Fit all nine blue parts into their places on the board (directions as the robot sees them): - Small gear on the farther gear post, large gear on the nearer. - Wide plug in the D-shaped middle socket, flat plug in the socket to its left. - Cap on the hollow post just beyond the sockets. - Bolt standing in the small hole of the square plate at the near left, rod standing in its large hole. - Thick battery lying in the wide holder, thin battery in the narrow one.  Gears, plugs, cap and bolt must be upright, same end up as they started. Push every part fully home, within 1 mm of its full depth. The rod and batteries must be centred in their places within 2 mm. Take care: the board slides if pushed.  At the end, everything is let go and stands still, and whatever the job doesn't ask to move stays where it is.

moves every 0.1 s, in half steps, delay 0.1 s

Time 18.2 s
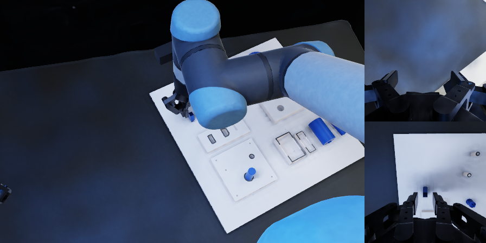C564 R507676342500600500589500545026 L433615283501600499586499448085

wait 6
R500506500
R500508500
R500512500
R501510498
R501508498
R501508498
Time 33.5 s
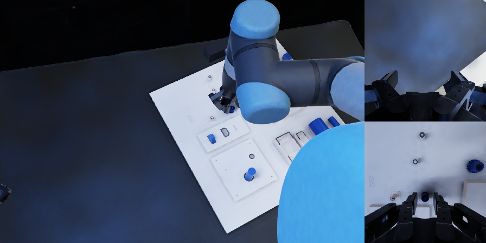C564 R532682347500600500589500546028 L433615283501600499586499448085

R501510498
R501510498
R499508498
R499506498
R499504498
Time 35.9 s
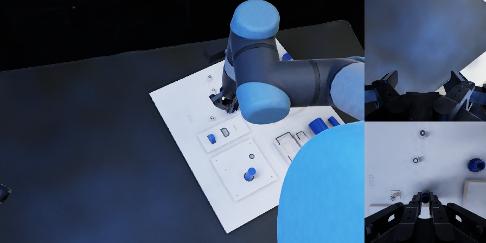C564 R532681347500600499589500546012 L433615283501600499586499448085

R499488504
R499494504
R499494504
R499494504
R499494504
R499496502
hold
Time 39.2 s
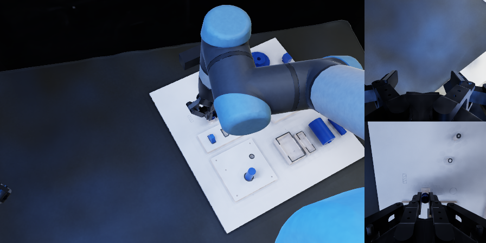C564 R519678340500600500589500546012 L433615283501600499586499448085

R499504502
hold
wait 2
R500494500501500498490
R499488502499500496490
R499488502
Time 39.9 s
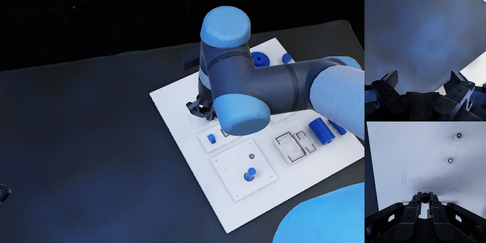C564 R519678340501600499589499546012 L433615283501600499586499448085

R499492502
hold
R499498502
hold
R499500502
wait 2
R500502500
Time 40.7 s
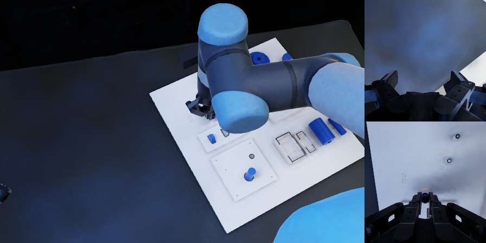C564 R519678341502600499589499546012 L433615283501600499586499448085

R500504500
R500504500
R500504500
R498504499
R499506498
R500506500
R500504500
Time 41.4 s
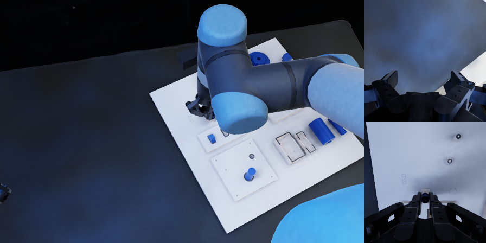C564 R519679340502600499589499546012 L433615283501600499586499448085

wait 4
R500502500
hold
hold
R500502500
R500504500
hold
hold
R501502498
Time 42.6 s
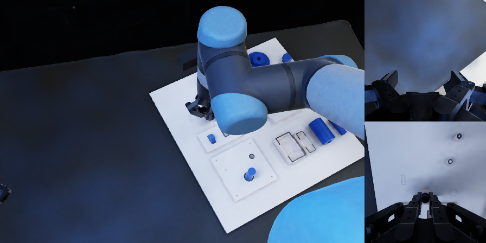C564 R519680341502600499589498546012 L433615283501600499586499448085

hold
hold
R500504500
R500506500
R500506500
R500504500
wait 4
R500500500500500500518
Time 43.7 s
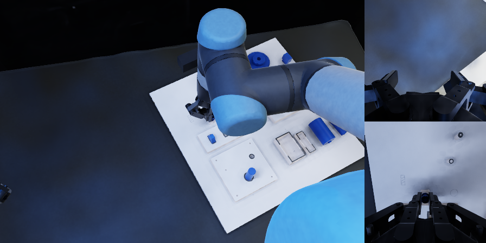C564 R519681341502600499589499546012 L433615283501600499586499448085

R500500500500500500518
R500500500500500500518
R500500500500500500510
hold
hold
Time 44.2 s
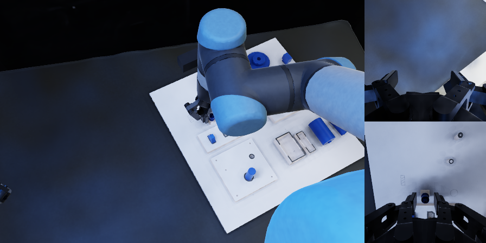C564 R519681341502600499589498546030 L433615283501600499586499448085

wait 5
R501488498
R500476500
R500466500
R499464502
R499464502
R499474504
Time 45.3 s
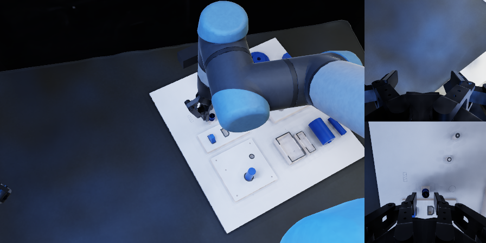C564 R519675340502600498589499546030 L433615283501600499586499448085

R499484504
R499492504
R499492504
R499494504
R499494504
R499496502
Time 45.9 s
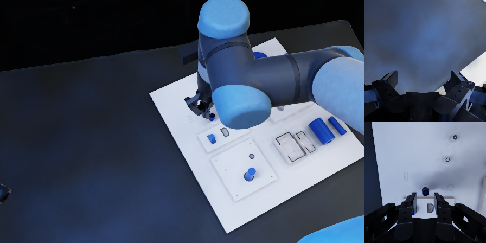C564 R519674340502600499589499546030 L433615283501600499586499448085

R499496502
hold
hold
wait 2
R526504539
R589516619501500502500
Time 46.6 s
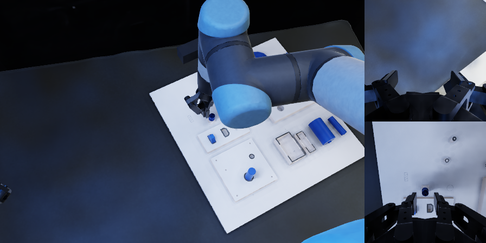C564 R520673342502600499589498546030 L433615283501600499586499448085

R658530687
R660534666501500504500
R593522587
R527512521
R502506499
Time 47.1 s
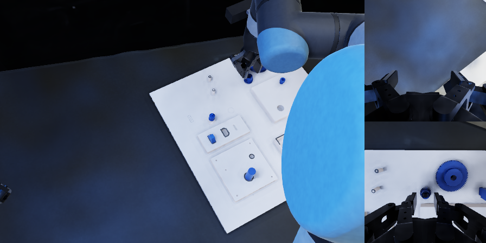C564 R544677369500600500589500546030 L433615283501600499586499448085

R502506499
R502504499
R502504499
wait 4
R500506500
R500508500
R500510500
R500508500
R500506500
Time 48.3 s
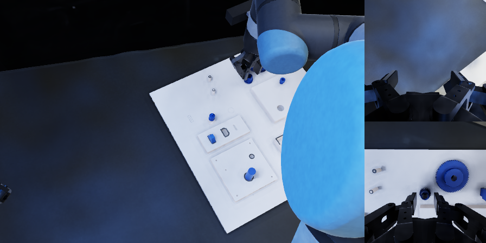C564 R544679369500600500589500546030 L433615283501600499586499448085

R501506498
R499506498
R498506499
R500506500
R500506500
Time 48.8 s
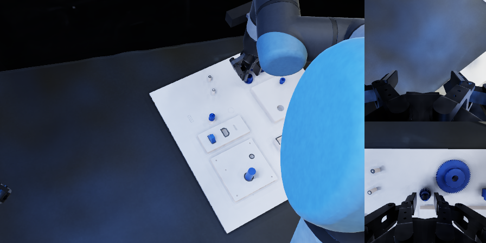C564 R544680369500600500589500546030 L433615283501600499586499448085

R500506500
hold
R498504499
R498504499
R498506499
R498506499
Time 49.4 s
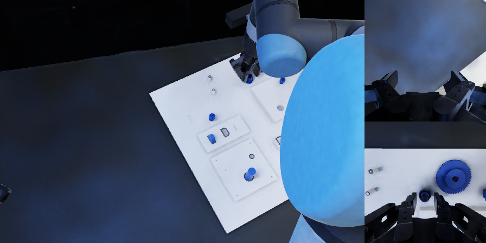C564 R544681369500600500589500546030 L433615283501600499586499448085

R498504499
hold
hold
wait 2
R498502499500500500470
R500502500500500500470
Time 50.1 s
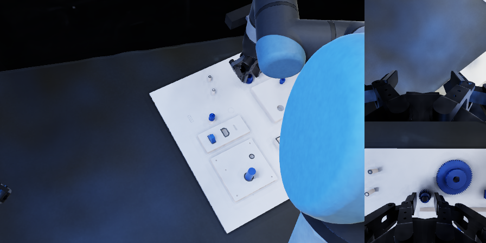C564 R544682369500600500589500546029 L433615283501600499586499448085

R500500500500500500472
R500500500500500500485
R500500500500500500486
R500500500500500500486
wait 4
R500488500
R500476500
R500470500
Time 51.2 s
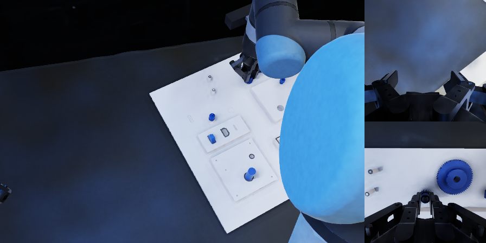C564 R544681369500600499589500546014 L433615283501600499586499448085

R499478502
R501488502
R501492504
R501492504
R501492504
R501494502
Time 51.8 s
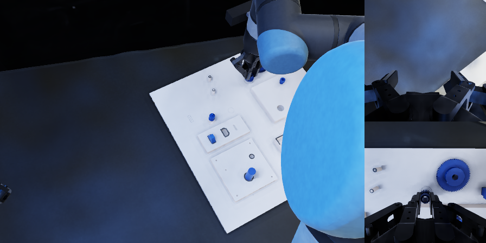C564 R544679369500600499589500546014 L433615283501600499586499448085

R499496502
hold
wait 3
R450490506
R354476505
R312472499
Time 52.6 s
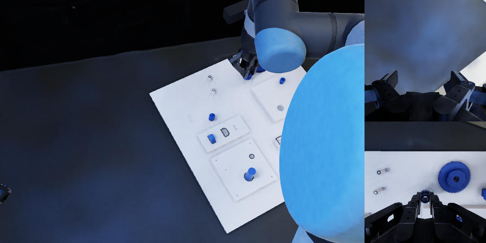C564 R535676370500600500589500546014 L433615283501600499586499448085

R374486495
R461500497
R501506498
R501506498
R501506498
R501506498
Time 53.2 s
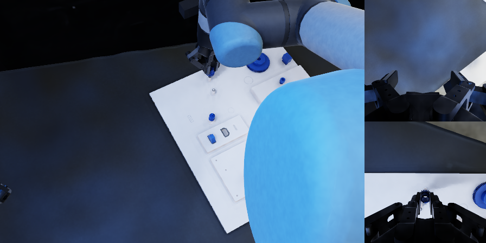C564 R519674369500600500589500546014 L433615283501600499586499448085

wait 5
R502504501
R502506501
R500508500
R501506498
R500506500
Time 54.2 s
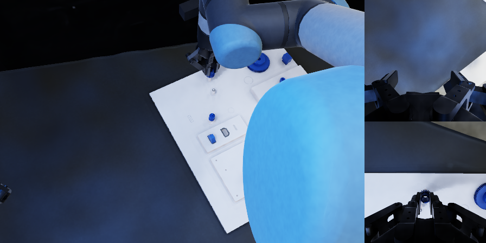C564 R519675369500600500589500546014 L433615283501600499586499448085

R500506500
R500506500
R500506500
R500506500
R500506500
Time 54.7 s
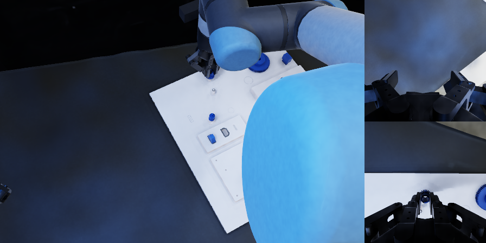C564 R519677369500600500589500546014 L433615283501600499586499448085

R500504500
R500504500
hold
R500504500
hold
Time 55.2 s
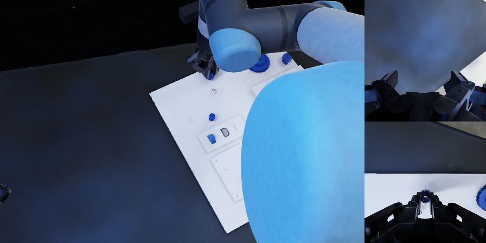C564 R519677369500600500589500546014 L433615283501600499586499448085

R500504500
R500506500
R500508500
R500508500
R500508500
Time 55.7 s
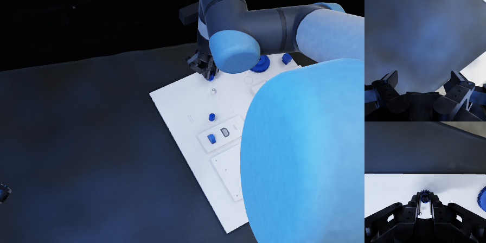C564 R519679369500600500589500546014 L433615283501600499586499448085

R500506500
R500506500
R500506500
R500508500
R500506500
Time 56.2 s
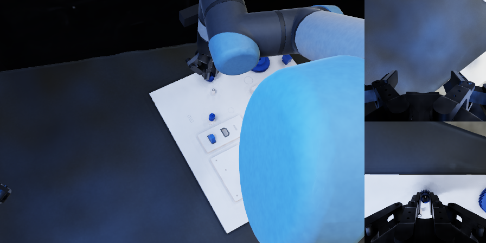C564 R519680369500600500589500546014 L433615283501600499586499448085

R500506500
R500506500
R500506500
R501506498
R501504498
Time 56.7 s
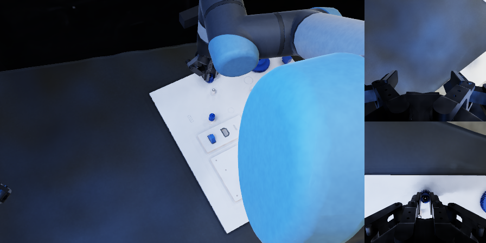C564 R519681369500600500589500546014 L433615283501600499586499448085

R500504500
R500504500
hold
hold
hold
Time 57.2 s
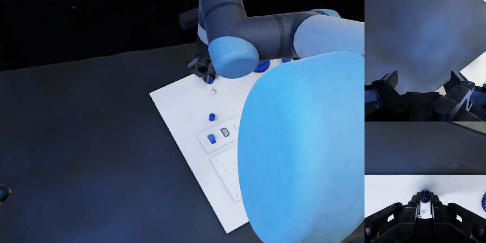C564 R519682369500600500589500546014 L433615283501600499586499448085

hold
R499500502500500500532
R499500502500500500532
R500500500500500500532
R500498500500500500522
R500498500500500500511
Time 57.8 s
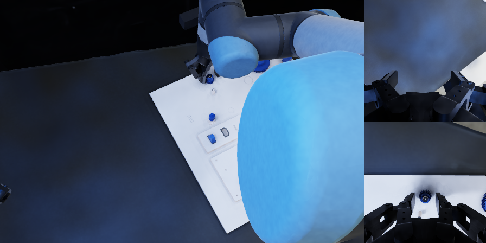C564 R519682369500600500589500546046 L433615283501600499586499448085

hold
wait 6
R500486500
R500474500
R499466502
R501470502
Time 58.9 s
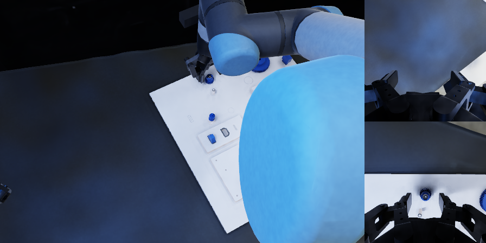C564 R519679369500600500589500546046 L433615283501600499586499448085

R501480502
R500490500
hold
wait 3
R538502520
R626508561
